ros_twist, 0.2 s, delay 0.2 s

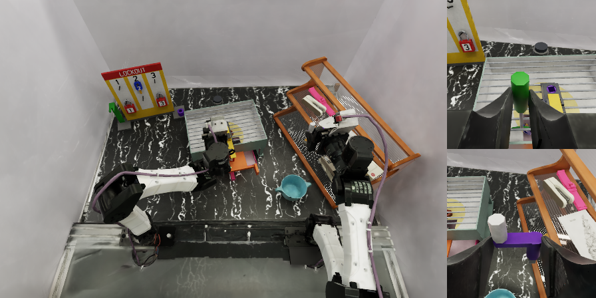R 269 -286 303, 97 18 -16, 18 -98 -1, 57. L 327 61 247, 98 20 2, 20 -98 -1, 18. Camera -192 2 962, 51 2 -86, 1 -100 -2

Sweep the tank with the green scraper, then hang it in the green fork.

right_twist: {linear: {x: 0.000, y: 0.000, z: 0.000}, angular: {x: 0.00, y: 0.00, z: 0.00}}
right_gripper: {position: 0.016}
left_twist: {linear: {x: -0.001, y: 0.001, z: 0.009}, angular: {x: 0.01, y: -0.01, z: -0.01}}
left_gripper: {position: 0.000}
